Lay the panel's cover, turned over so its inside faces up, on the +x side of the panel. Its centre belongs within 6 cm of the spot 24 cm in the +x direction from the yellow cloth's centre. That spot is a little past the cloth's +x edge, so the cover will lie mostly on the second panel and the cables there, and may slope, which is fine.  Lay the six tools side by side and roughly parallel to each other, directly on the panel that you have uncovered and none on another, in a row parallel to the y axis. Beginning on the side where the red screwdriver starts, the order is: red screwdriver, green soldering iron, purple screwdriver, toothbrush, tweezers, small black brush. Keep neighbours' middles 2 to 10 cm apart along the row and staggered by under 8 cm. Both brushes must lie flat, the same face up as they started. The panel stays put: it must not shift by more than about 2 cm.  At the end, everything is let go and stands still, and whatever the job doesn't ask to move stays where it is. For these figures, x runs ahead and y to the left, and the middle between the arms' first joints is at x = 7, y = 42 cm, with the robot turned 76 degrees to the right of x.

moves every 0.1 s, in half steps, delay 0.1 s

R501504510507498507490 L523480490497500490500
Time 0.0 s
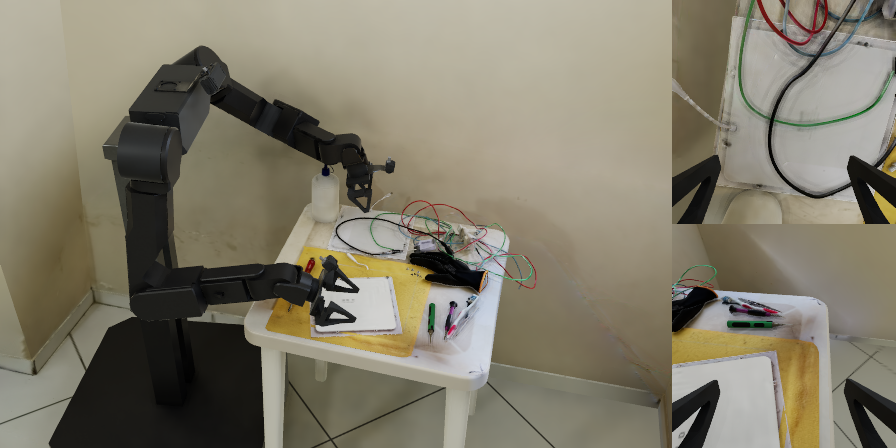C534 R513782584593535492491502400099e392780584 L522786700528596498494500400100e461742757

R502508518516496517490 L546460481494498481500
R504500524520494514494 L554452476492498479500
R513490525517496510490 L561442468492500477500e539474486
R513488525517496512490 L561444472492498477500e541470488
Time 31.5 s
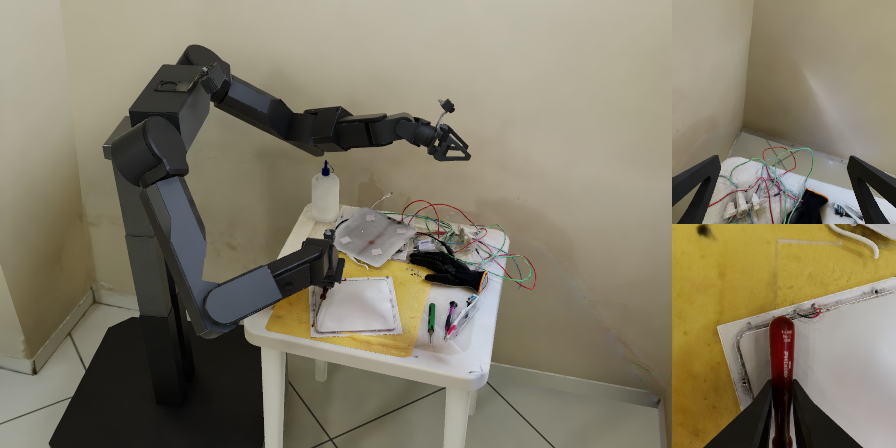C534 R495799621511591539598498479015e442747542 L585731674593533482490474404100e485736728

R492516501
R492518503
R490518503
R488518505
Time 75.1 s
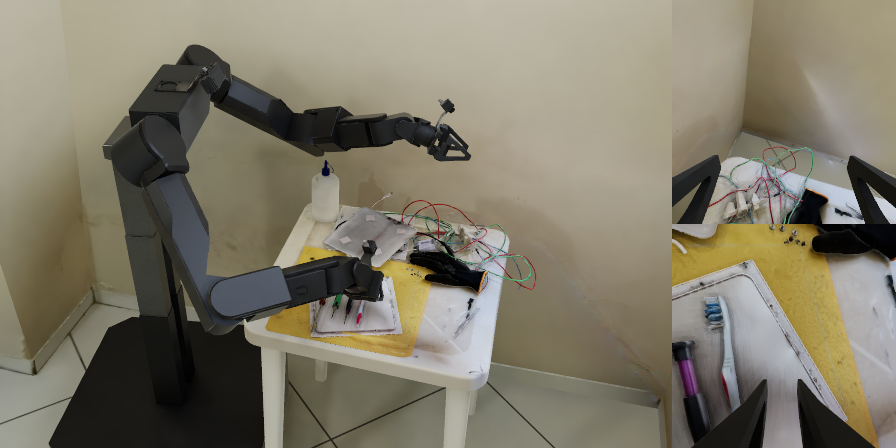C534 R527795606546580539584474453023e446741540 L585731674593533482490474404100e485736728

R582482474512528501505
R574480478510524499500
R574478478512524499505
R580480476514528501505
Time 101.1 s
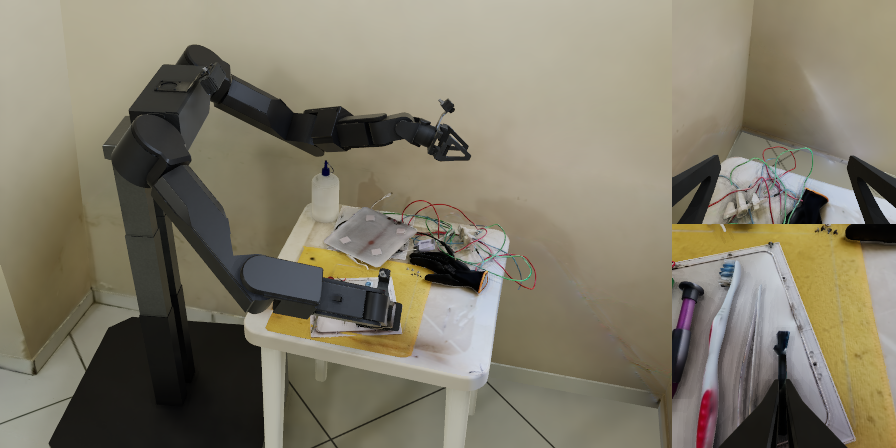C534 R529803597514571569598501479005e462731547 L585731674593533482490474404100e485736728

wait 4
R502498500500502500514
R500498498500502500512
R500486496502500500509
R495476492
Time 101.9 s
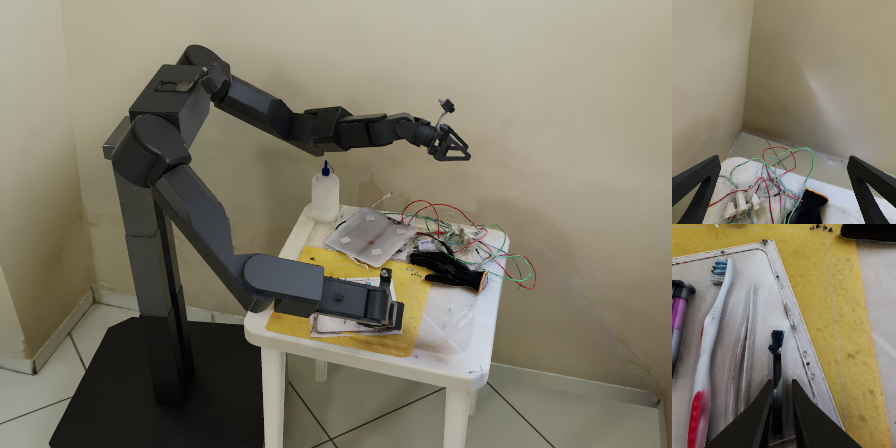C534 R530803597515572567598500479015e462731547 L585731674593533482490474404100e485736728

R499458490
R499440486
R492414485504502496500
R484398485503500494500
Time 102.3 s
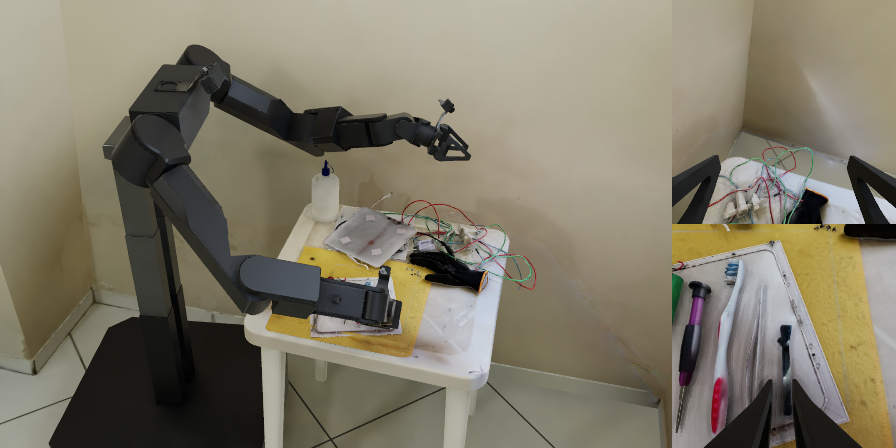C534 R528798594513574566597503478015e460729543 L585731674593533482490474404100e485736728

R470394483505496491500
R462396482503496494500
R460396480504496496500
R458396482503496494500
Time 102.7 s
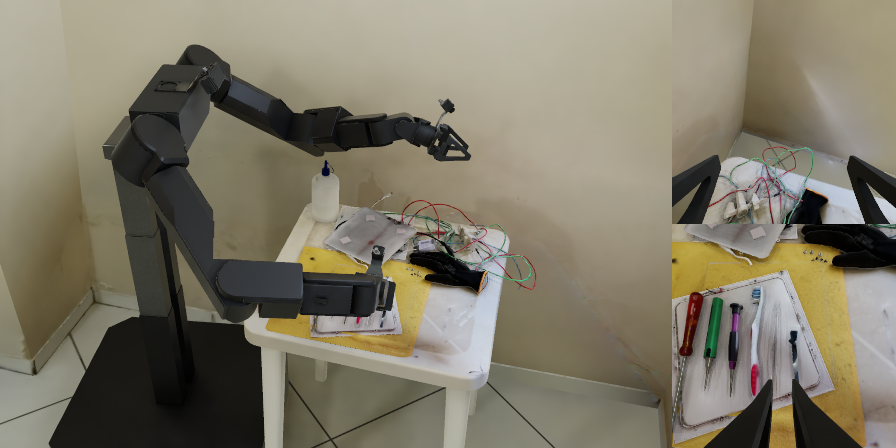C534 R522780590514572568597503477015e452724533 L585731674593533482490474404100e485736728

R477430490499496494500
R490462501499494494500
R495484513
R495486515
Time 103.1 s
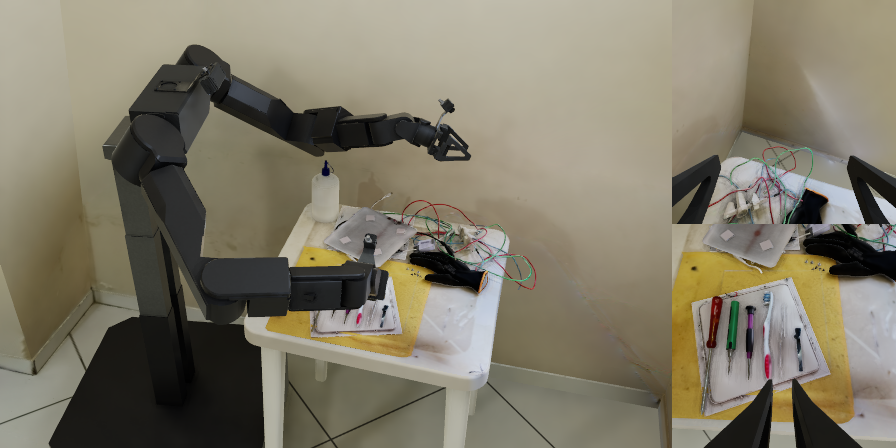C534 R519771586515573567597501477015e447718528 L585731674593533482490474404100e485736728

R495486515
R495486513
R497488510
R500492504
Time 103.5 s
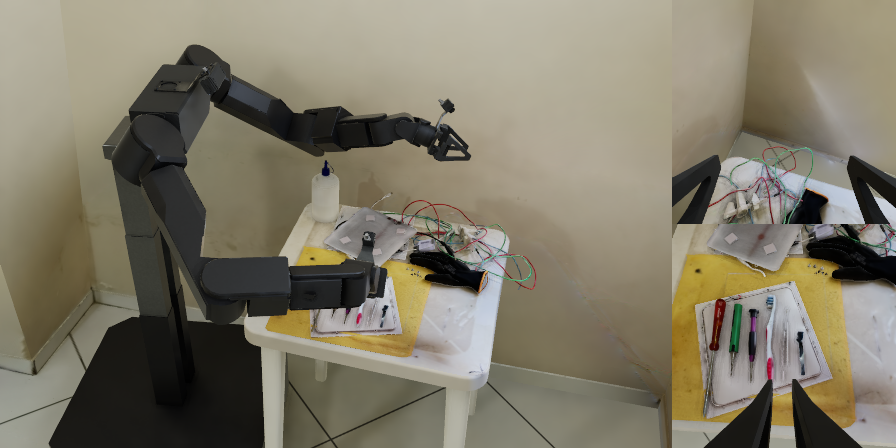C534 R518770588514572567598501478015e447718528 L585731674593533482490474404100e485736728

R500494500
R502494500
R502496500
R502496500
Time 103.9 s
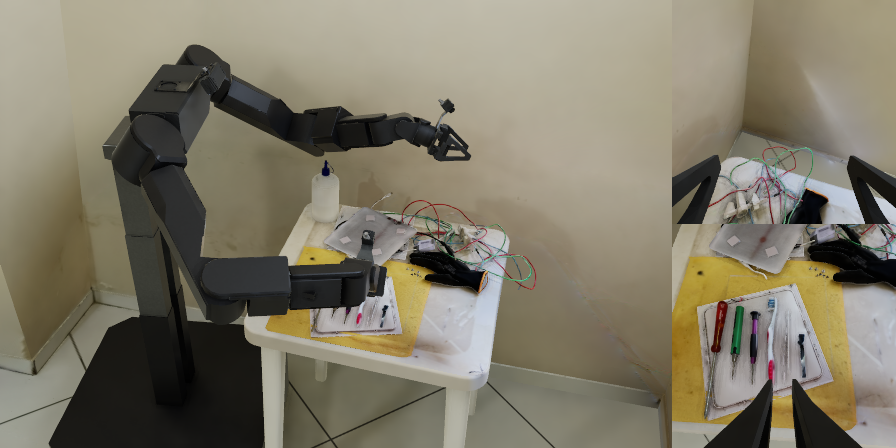C534 R518770588514572568598501479015e447718528 L585731674593533482490474404100e485736728

hold
hold
hold
hold
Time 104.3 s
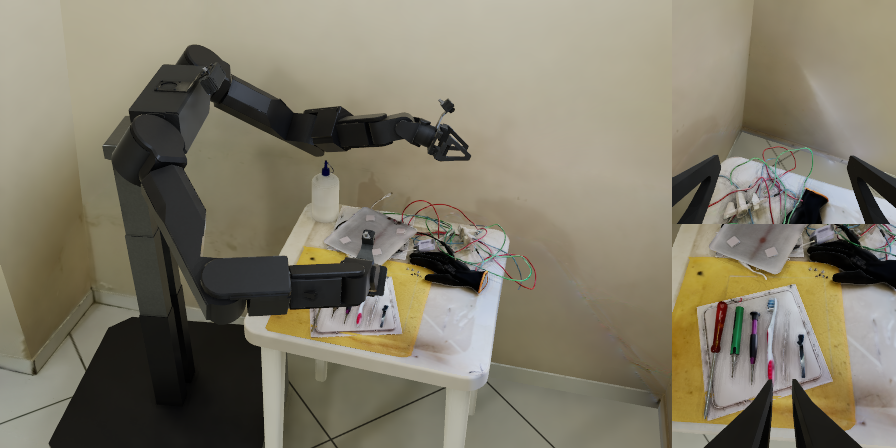C534 R518769588514572568598501479015e447718528 L585731674593533482490474404100e485736728

hold
hold
hold
hold
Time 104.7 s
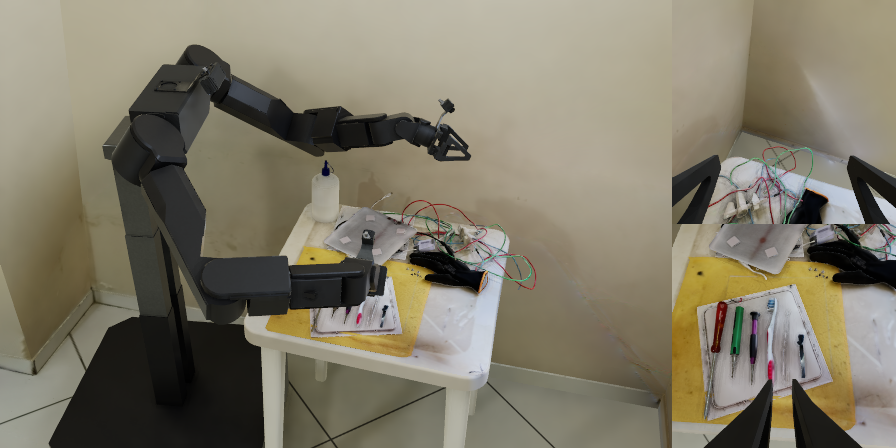C534 R518769588514572568598501479015e447718528 L585731674593533482490474404100e485736728

hold
hold
hold
hold
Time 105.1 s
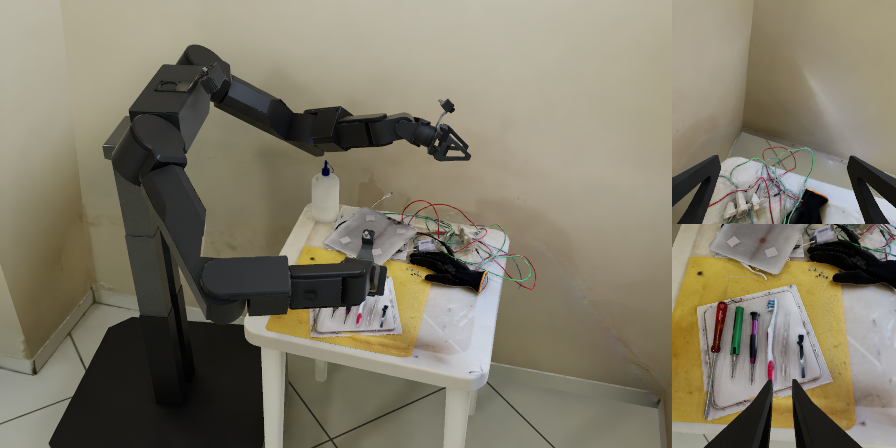C534 R518769588514572568598501479015e447718528 L585731674593533482490474404100e485736728

done
